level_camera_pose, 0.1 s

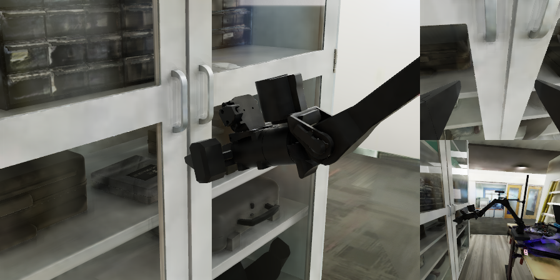R 0 282 841, -67 30 68, 71 1 70, 86. Camera 398, 0 29 96, 100 0 0
R500571460433530568571501570086

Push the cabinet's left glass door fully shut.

R502568459433530568571501570086
